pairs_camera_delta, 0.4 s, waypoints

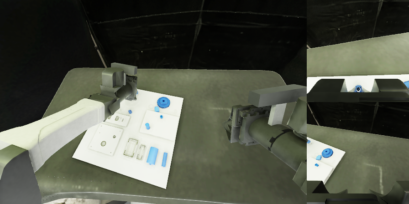R 242 69 389, -7 -35 94, 99 -15 2, 48. L -90 -49 610, 27 -40 87, 95 23 -20, 12. Camera 543, -5 -51 -86

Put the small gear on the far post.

R: position x=+0 y=+0 z=+0 rotation rx=-0.1 ry=+0.0 rz=+0.1 grip=+2 | L: position x=+2 y=+1 z=-5 rotation rx=+0.4 ry=+0.1 rz=-0.1 grip=-12
